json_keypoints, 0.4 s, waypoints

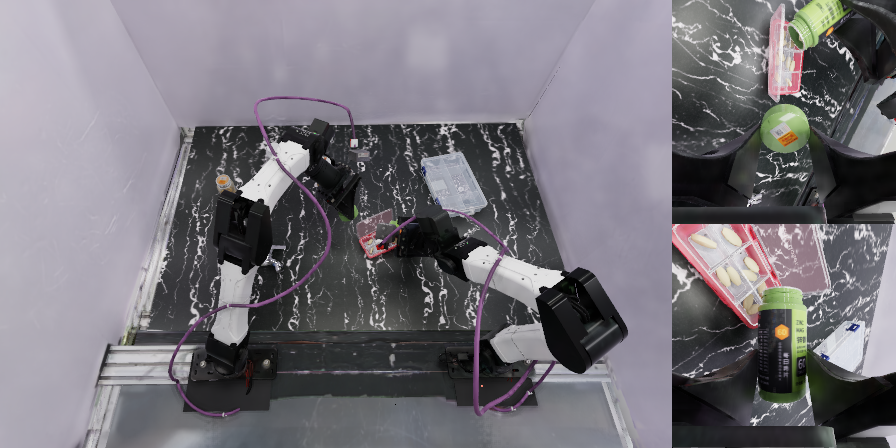R 317 -144 73, 62 37 -69, 77 -12 63, 49. L 355 29 125, -16 -66 -73, -71 -44 55, 48. Camera -162 48 952, 50 1 -87, -1 -100 -2
{"right": {"points": [242.6, -188.2, 156.1, 290.4, -139.8, 51.5, 343.6, -147.8, 94.9]}, "left": {"points": [373.8, 108.4, 213.2, 330.5, 14.1, 143.9, 379.0, 43.9, 106.5]}}

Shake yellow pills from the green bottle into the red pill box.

{"right": {"points": [243.6, -201.7, 163.2, 302.2, -140.2, 77.3, 324.2, -148.5, 90.7]}, "left": {"points": [364.9, 111.4, 223.6, 340.2, 25.2, 143.0, 356.1, 36.6, 129.4]}}
